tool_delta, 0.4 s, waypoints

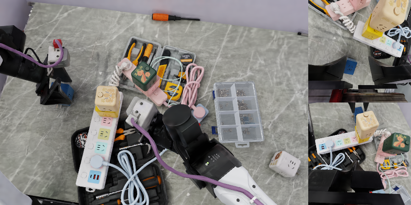R -30 633 130, -72 56 40, 45 -5 89, 0. L -259 673 255, 75 66 -4, 19 -27 -94, 75. Camera 787, 0 95 30, 100 0 0

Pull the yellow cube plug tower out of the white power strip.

R507472551511524502500 L515515506498516519501
